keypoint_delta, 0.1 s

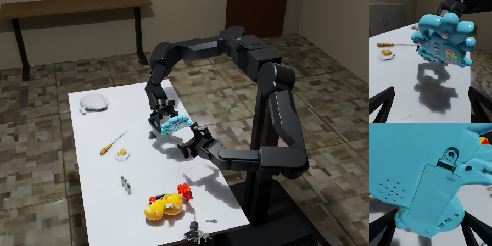R -77 1080 1525, 30 60 -75, -80 -27 -53, 83. L 15 1038 1397, -57 24 78, 76 -20 62, 99. Camera 1202, 0 56 83, 100 0 0

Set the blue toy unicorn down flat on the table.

R483507512485478472511482499 L468488510521482506503489517
